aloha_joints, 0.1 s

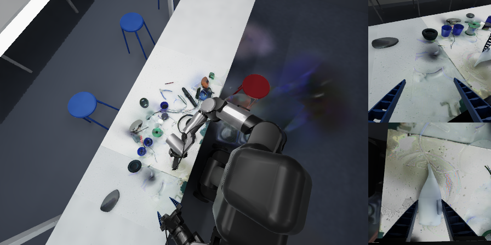R joints -61 -33 74 -90 116 -68 57, 309 -8 48, -5 19 -98, 96 26 0, 48. L joints 42 13 19 -129 -106 -47 -33, 252 298 137, 79 -25 -56, -30 -95 1, 101. Camera 264 -15 1053, 10 -22 -97, -91 -41 0
[0.739, 0.219, 0.329, -2.256, -1.857, -0.812, -0.571, 1.00, -1.062, -0.571, 1.296, -1.577, 2.016, -1.183, 0.987, 0.47]

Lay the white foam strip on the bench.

[0.739, 0.219, 0.329, -2.256, -1.857, -0.812, -0.571, 1.00, -1.055, -0.574, 1.299, -1.563, 2.019, -1.173, 0.976, 0.44]
